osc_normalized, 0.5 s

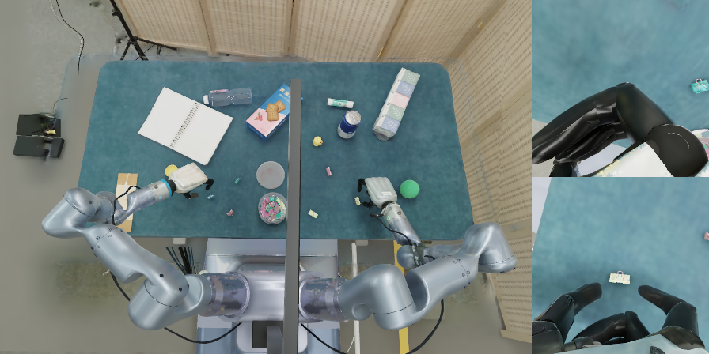R 315 -296 64, -10 29 -95, 94 33 0, 36, tips -3 101 111, -21 132 132, -26 79 87, -42 75 79, -59 69 77. L 315 243 76, -21 -22 -95, 55 -83 7, 30, tips 2 91 119, 21 120 145, 30 69 105, 44 68 91, 58 62 77. Camera 23 19 1207, 29 1 -96, 3 -100 0

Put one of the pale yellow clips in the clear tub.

[-0.001, -0.003, 0.001, 0.000, 0.000, 0.000, 0.30, 0.000, 0.000, 0.000, 0.000, 0.000, 0.000, 0.000, 0.000, 0.000, 0.000, 0.000, 0.000, 0.000, 0.000, 0.000, -0.010, -0.085, -0.071, 0.061, 0.069, -0.168, 0.45, 0.000, 0.000, 0.000, 0.000, 0.000, 0.000, 0.000, 0.000, 0.000, 0.000, 0.000, 0.000, 0.000, 0.000, 0.000]
